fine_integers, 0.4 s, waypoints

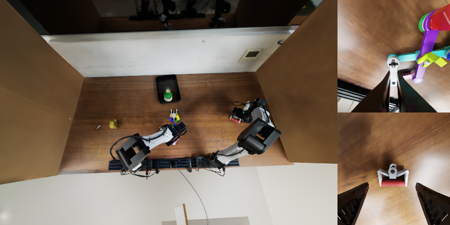R 305 -499 59, 18 -11 -98, -53 -85 0, 96. L 157 11 31, -3 -1 -100, 59 -81 -1, 13. Camera 28 26 910, 37 0 -93, -4 -100 -1
30524,-49936,5887,29502,-8398,3081,9587,15698,1140,3085,29834,9770,-561,1316

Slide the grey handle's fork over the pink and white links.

30525,-49874,5916,29551,-8361,3062,9598,15663,1019,2995,29822,9805,-797,3462
